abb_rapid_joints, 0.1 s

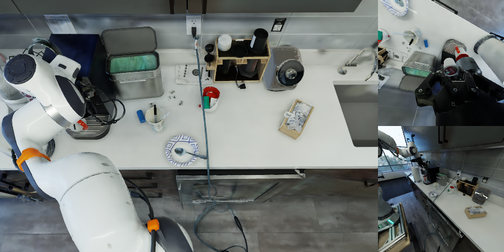R joints 1 5 34 -98 -14 123 16, 590 345 352, 37 9 -92, -37 93 -6, 49. Camera 143 -49 1061, 45 2 -89, 3 -100 0
MoveAbsJ [0.6,5.0,33.9,-97.8,-13.8,123.3,16.2], vmax, fine, tool0;
g_MoveTo 49.4;

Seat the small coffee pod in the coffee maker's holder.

MoveAbsJ [10.8,18.2,34.8,-79.7,-26.1,115.9,31.5], vmax, fine, tool0;
g_MoveTo 9.2;
